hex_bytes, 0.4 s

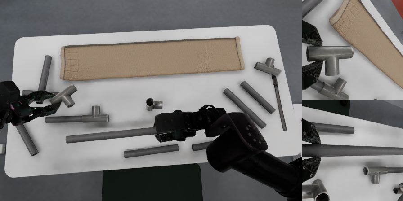R 40 735 56, -53 85 -6, -10 1 99, 27. L -338 750 170, 49 76 41, 65 -1 -76, 32. Camera 842, 3 97 22, 100 -3 0

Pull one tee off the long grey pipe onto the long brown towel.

8659B67207E680180AFFF9A86859D69A4800617FFF
